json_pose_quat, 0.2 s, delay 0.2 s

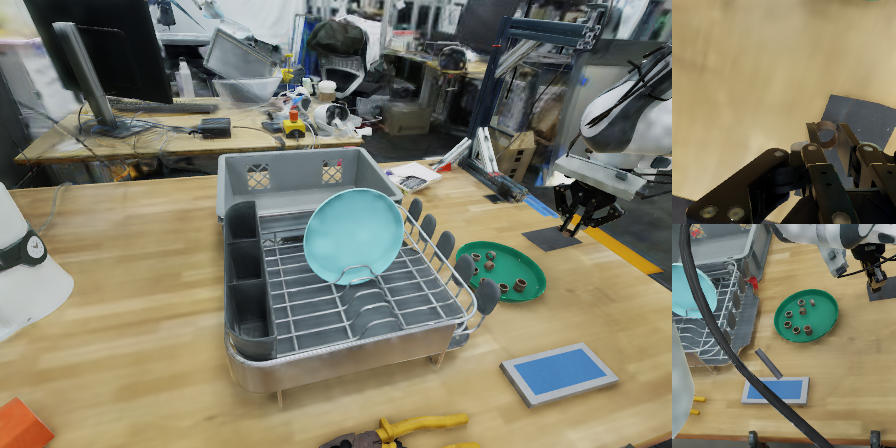R 582 -117 75, 2 -1 -100, 92 39 2, 19. Camera 125 539 480, 79 -20 -58, -21 -98 5
{"arm": {"position": [0.582, -0.117, 0.075], "rotation": [0.011, 0.550, 0.835, 0.002], "gripper": 0.019}}

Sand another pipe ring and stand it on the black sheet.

{"arm": {"position": [0.637, -0.154, 0.065], "rotation": [0.001, 0.621, 0.784, -0.002], "gripper": 0.000}}
